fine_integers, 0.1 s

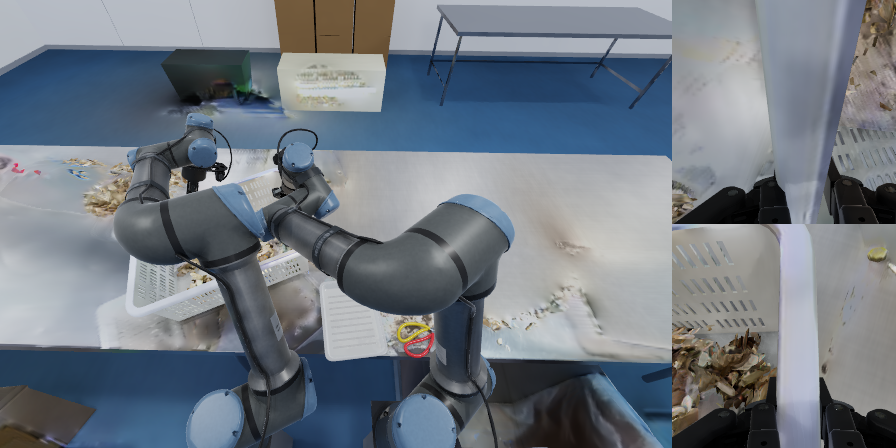R 655 135 220, 45 21 -87, 38 -92 -2, 25. L 645 499 179, -28 33 -90, -92 -35 16, 25. Camera -67 -30 923, 65 1 -76, 2 -100 1
65546,13454,21995,-28713,-5658,-7471,2479,64459,49884,17900,-24077,17197,6610,2455

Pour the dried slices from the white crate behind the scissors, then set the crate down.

65733,13278,22770,-28764,-5719,-7606,0,64444,49692,18073,-24129,17217,6429,39
